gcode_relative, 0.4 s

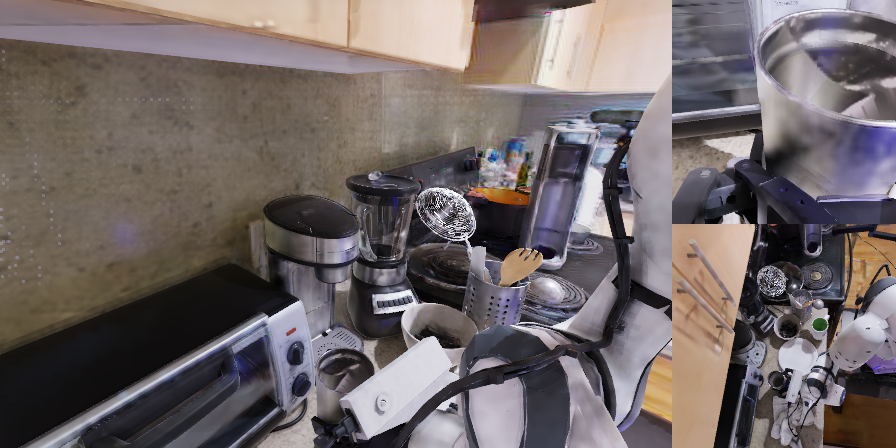R 510 225 107, 89 -11 -44, -13 -99 0, 76. Camera 281 488 524, 63 -69 -36, -74 -68 1

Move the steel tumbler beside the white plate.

G91 G1 X0.2 Y-0.1 Z-0.5 A0.0 B0.0 C0.0 S35.7
